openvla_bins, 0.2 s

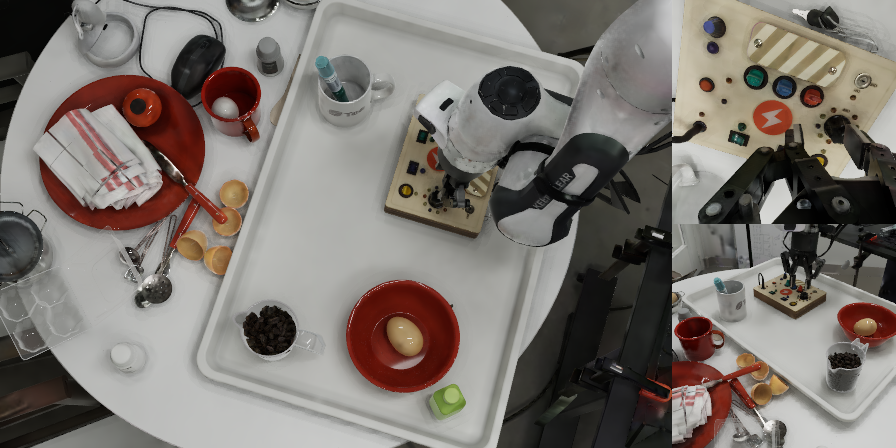R 160 -65 1428, -12 26 96, 3 97 -26, 39. Camera 1427, 0 -27 -96

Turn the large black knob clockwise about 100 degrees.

126 137 130 130 124 73 130
